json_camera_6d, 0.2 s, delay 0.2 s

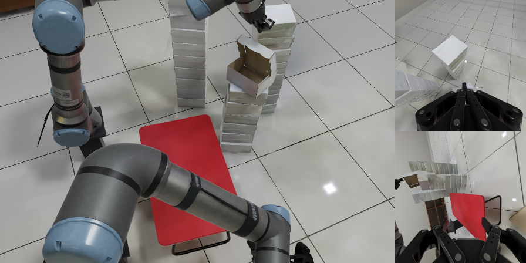R 155 281 966, -26 -37 89, 1 92 39, 88. L 215 -347 1123, 36 20 91, 73 55 -41, 0. Camera 1088, 0 -60 -80
{"right": {"position": [0.155, 0.281, 0.966], "rotation": [0.965, -0.112, 0.238, 0.010, 0.920, 0.391], "gripper": 0.088}, "left": {"position": [0.215, -0.347, 1.123], "rotation": [0.581, -0.813, -0.051, 0.729, 0.547, -0.412], "gripper": 0.000}}

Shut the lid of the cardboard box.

{"right": {"position": [0.155, 0.281, 0.966], "rotation": [0.965, -0.113, 0.237, 0.012, 0.920, 0.391], "gripper": 0.088}, "left": {"position": [0.212, -0.330, 1.140], "rotation": [0.581, -0.812, -0.051, 0.729, 0.547, -0.412], "gripper": 0.000}}
